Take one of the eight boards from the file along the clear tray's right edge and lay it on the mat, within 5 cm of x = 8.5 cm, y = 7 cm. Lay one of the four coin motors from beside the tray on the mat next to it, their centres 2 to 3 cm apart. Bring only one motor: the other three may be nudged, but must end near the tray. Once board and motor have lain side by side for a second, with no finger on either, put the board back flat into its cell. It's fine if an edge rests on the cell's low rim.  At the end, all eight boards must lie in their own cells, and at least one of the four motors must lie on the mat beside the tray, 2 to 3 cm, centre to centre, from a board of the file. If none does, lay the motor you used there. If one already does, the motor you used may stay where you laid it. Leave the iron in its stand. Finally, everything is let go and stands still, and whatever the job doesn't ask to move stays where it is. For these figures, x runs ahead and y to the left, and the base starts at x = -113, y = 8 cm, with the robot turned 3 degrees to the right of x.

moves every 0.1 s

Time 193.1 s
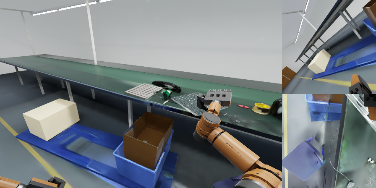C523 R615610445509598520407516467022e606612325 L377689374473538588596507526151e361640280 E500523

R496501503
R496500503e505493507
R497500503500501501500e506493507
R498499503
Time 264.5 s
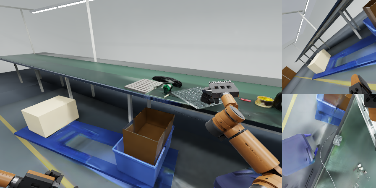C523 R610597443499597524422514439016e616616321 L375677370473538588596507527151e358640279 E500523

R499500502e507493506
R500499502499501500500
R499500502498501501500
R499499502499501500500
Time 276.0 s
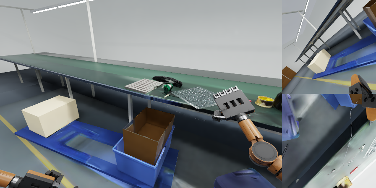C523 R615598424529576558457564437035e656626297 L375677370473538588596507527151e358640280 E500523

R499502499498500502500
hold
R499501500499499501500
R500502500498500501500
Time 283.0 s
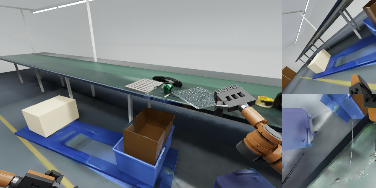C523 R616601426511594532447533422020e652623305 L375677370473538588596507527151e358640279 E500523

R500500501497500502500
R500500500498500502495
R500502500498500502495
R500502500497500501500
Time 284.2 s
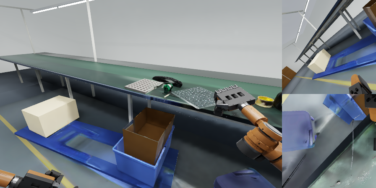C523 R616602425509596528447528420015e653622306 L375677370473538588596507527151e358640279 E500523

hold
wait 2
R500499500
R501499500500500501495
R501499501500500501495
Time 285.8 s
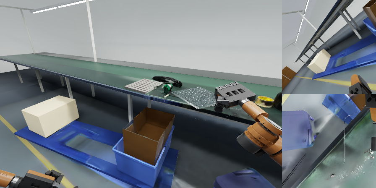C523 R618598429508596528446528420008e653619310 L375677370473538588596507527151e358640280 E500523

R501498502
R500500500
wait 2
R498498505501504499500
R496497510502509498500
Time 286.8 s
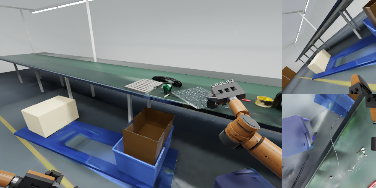C523 R615596436518594529433534433008e638618317 L375677370473538588596507527151e358640279 E500523

R496499507501505499500
R496499509502507498500
R495499509501507498500
R496499508501506498500
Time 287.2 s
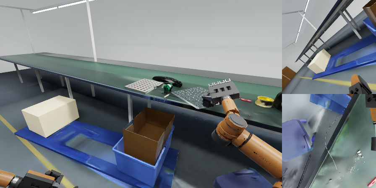C523 R614596439524593529428536441008e632616321 L375677370473538588596507527151e358640279 E500523

R496498507502506498500
R497499504501503499500
R497500504500503500500
R498500505501505499500
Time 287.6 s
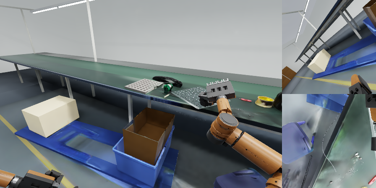C523 R613596441527592528425538447008e627614323 L375677370473538588596507527151e358640279 E500523

R497499505501504498500
R498500505501504499500
R498499505501504499500
R498499504500504499500
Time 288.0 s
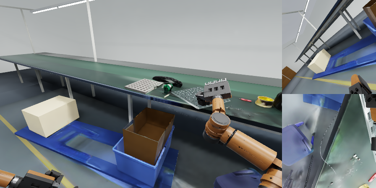C523 R612596443530591528422540452008e623611325 L375677370473538588596507527151e358640279 E500523

R498499503501503500500
R498499503501502499500
R498500503500502499500
R499500502
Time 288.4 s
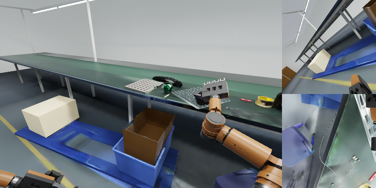C523 R611596445532591527421541455008e620609327 L375677370473538588596507527151e358640279 E500523

R499500501500502500500
R499500502
R498500502501501499500
R499500502501502499500
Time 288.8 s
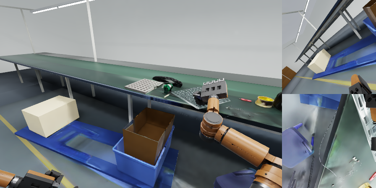C523 R611596445533590527420542457008e618608327 L375677370473538588596507527151e358640279 E500523

R499500502
R499500502500502499500
R499500502
R498500502501502500500
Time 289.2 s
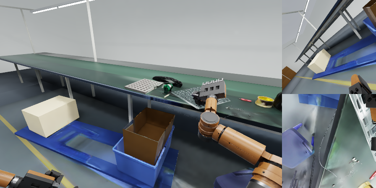C523 R611597446535590526419543460009e616607328 L375677370473538588596507527151e358640279 E500523

R499501502
R499500502500501499500
R499500502500502499500
hold
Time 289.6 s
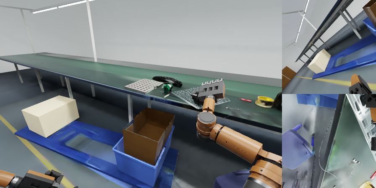C523 R610597447536590526419544462008e614605329 L375677370473538588596507527151e358640279 E500523

hold
hold
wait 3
R500501500
R500502500500501500500
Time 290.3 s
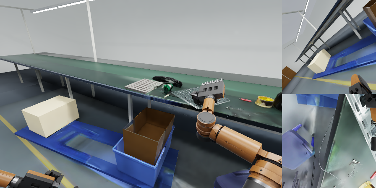C523 R610597447536590526418544462008e614605329 L375677370473538588596507527151e358640279 E500523

hold
R500501499500501500500
R500502499
R499502500
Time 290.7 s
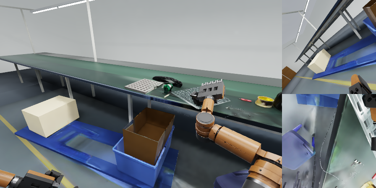C523 R610598447536590525418544463008e613605329 L375677370473538588596507527151e358640279 E500523

R500500500500500500507
R501499500500500500507
R500499500
R498500500
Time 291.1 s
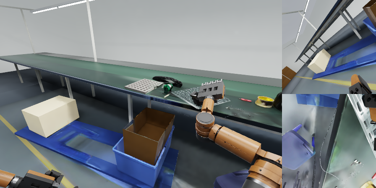C523 R610598447537590525418544463015e613605329 L375677370473538588596507527151e358640279 E500523

R498500500
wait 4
R499500499
R498500499
R498500499
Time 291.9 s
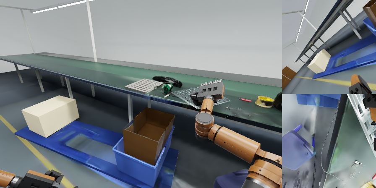C523 R609598447536590525418544463015e612605329 L375677370473538588596507527151e358640279 E500523

R498500499
hold
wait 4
R499498499
R499497499
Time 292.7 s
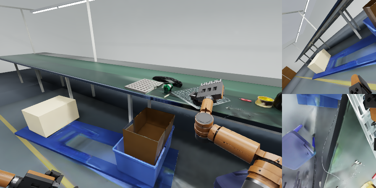C523 R609598446537590525418544463015e612605329 L375677370473538588596507527151e358640279 E500523

R499498500500500500507
R499499500500500500507
R498498499
R498497499
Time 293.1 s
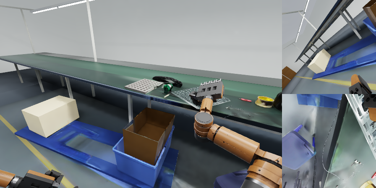C523 R608597446537590525418544463022e612604329 L375677370473538588596507527151e358640279 E500523

R498498499500500500510
R498499499500500500509
R497498498
R496496498
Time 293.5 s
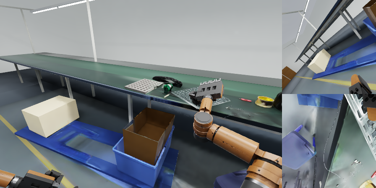C523 R607596445537589525418544463030e611604329 L375677370473538588596507527151e358640279 E500523

R497490499
R498484500
R499490500
R500498500
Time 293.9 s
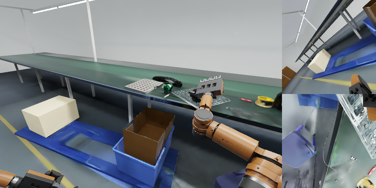C523 R606592445537589525418544463030e610603330 L375677370473538588596507527151e358640279 E500523

hold
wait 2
R505499496499501502500
R509498493498502504500
R510498493498502504500
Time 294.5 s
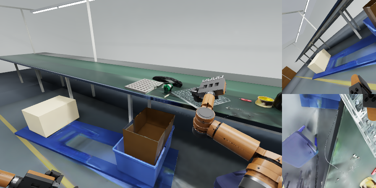C523 R609592443534591523416540464030e611603330 L375677370473538588596507527151e358640279 E500523

R510499492498502504500
R510500491498503504500
R510499492498503504500
R510499492498502504500
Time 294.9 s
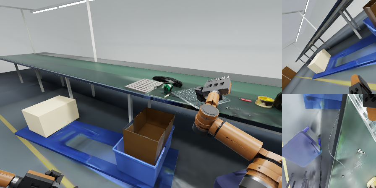C523 R613591439529594519412534466030e612604329 L375677370473538588596507527151e358640279 E500523

R509499493498502504500
R509500493498502504500
R510500492499501503500
R511500492499501503500e509501500
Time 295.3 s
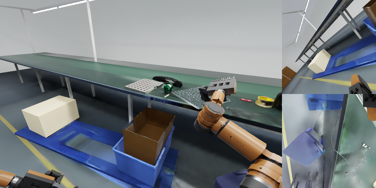C523 R618591436525596515410529467030e613605329 L375677370473538588596507527151e358640279 E500523

R511500492498502503500e508499502
R511499492498502503500
R510500492498502503500
R510501492498502503500
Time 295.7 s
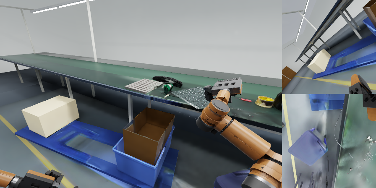C523 R622592432521597511408523469030e616606329 L375677370473538588596507527151e358640279 E500523

R510501492499502503500
R511500492499502503500
R511500492498501503500
R510501492498501503500
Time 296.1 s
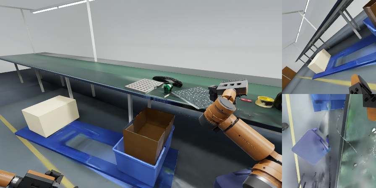C523 R627592429517598509406519471030e617607329 L375677370473538588596507527151e358640279 E500523

R510501492499502503500
R508500493499502503500
R508501494499501502500
R510501493499501503500
